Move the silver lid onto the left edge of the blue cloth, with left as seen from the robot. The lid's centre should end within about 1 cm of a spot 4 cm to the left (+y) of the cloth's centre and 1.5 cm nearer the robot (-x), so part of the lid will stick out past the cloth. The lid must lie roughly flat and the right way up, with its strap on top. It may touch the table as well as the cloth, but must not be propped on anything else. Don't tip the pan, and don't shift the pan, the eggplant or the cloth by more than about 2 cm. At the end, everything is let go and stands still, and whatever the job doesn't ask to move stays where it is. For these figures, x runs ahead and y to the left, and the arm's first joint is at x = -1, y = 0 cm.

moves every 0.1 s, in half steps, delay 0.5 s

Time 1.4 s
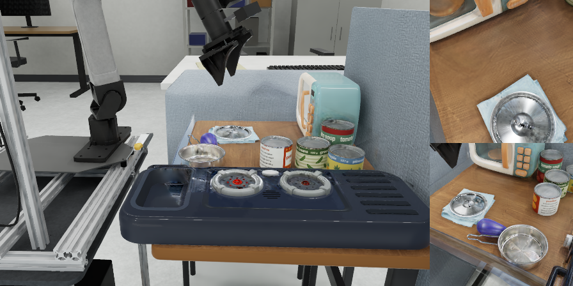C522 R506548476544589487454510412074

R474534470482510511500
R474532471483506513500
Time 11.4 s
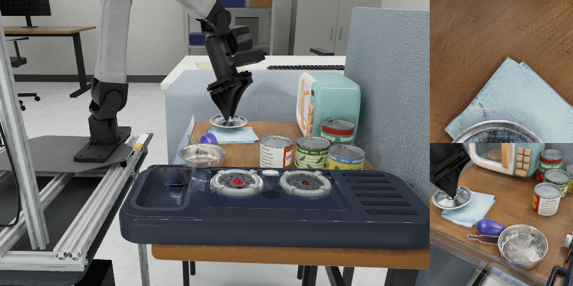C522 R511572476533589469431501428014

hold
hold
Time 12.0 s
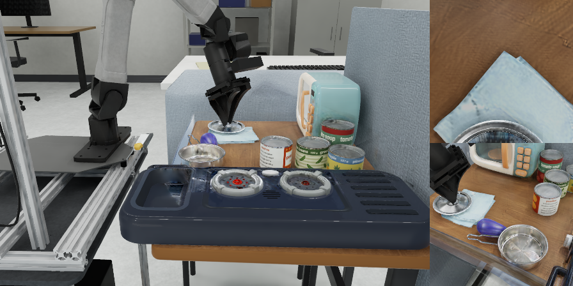C522 R509576476533589467431498427014

R498500499499500502521
R498500499499500502519
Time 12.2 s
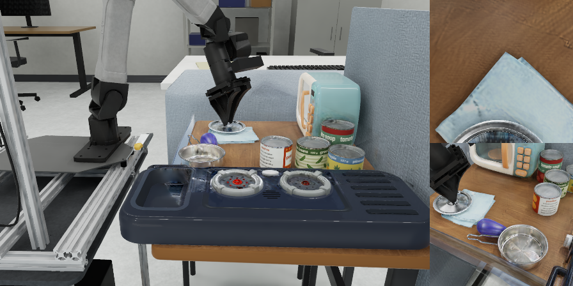C522 R510576476533588467431498427014

hold
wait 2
R509468504506500490500
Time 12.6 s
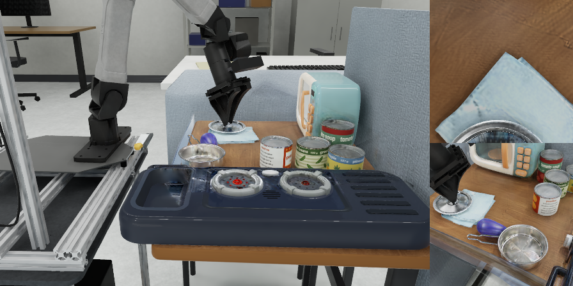C522 R509576476533589467431498427036

R519440510510500481500
R502414518507500486500
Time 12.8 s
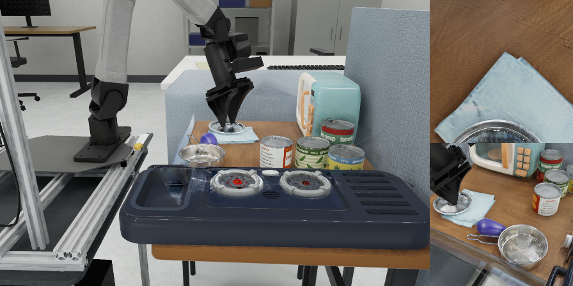C522 R509576476532589467431498427035

R488394526504500493500
R476408529502500500500
R468434519499502504500
R462460504496504507500
R466470496496504507500
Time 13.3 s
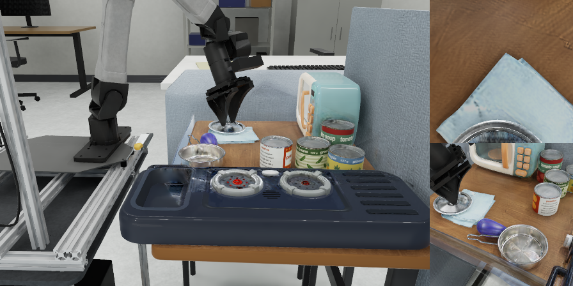C522 R510573476535588468431501427035

R475470500
R483470504
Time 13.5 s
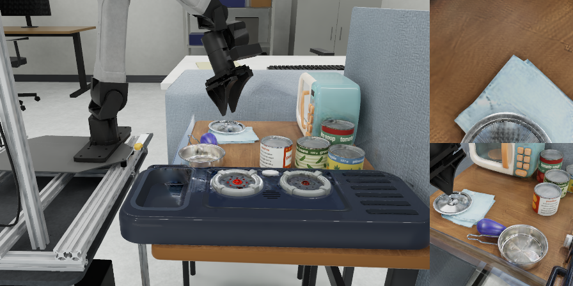C522 R510566481537588470432503426035

R485470508502502500500
R488468509
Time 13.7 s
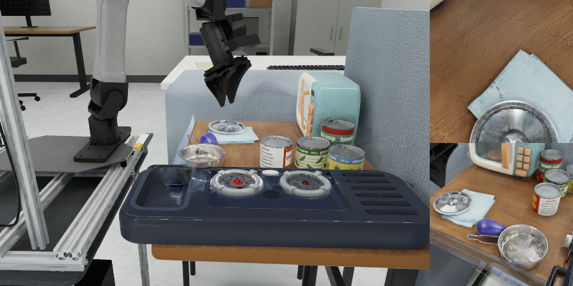C522 R507564482535588468432500426035

R492470508
R495474503
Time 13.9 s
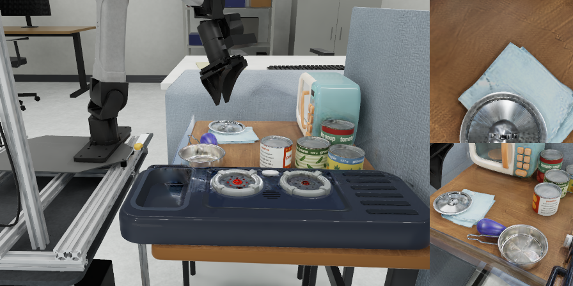C522 R505563482533588466432497427035

R499476502
R500476502
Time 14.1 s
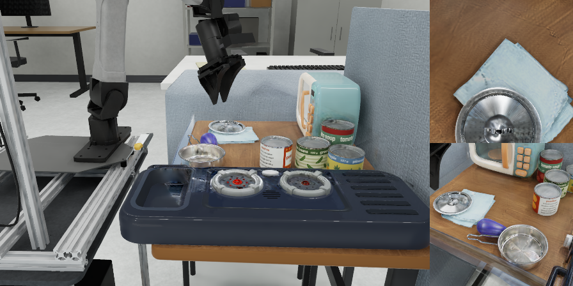C522 R503563482532588466432496427035

R503476503
R503476503
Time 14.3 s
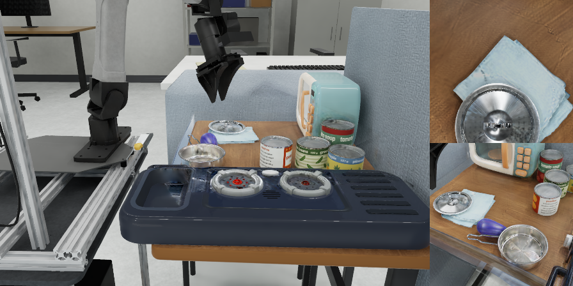C522 R502562483531588466432496427035

R503478503
R502482501
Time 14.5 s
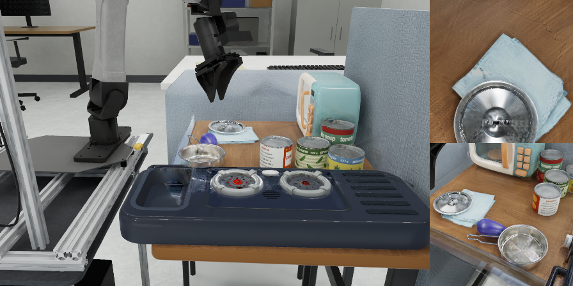C522 R502562483531588465432495427035

R500490502
hold
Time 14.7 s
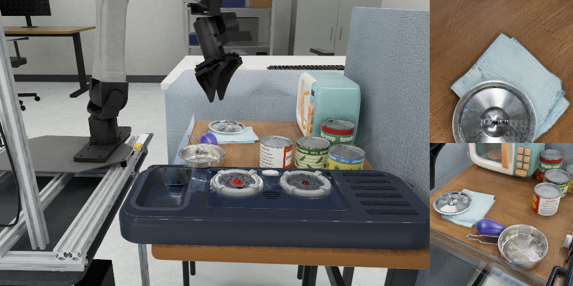C522 R502562483531588465431495427035

hold
hold
